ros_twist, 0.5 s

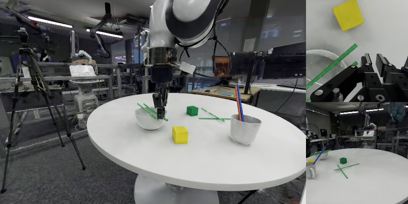R 488 326 117, -3 1 -100, -62 79 3, 16. Camera 169 570 271, 81 -53 -26, -55 -84 1

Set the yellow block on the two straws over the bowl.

twist: {linear: {x: -0.015, y: -0.078, z: -0.013}, angular: {x: 0.00, y: 0.00, z: 0.48}}
gripper: {position: 0.015}
